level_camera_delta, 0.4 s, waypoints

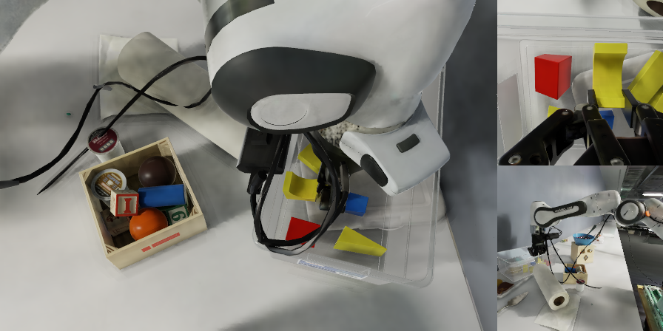R 103 502 229, 0 100 1, 21 -1 98, 30. Camera 570, 0 89 46, 100 0 0

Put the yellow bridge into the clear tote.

R510510496499504497515
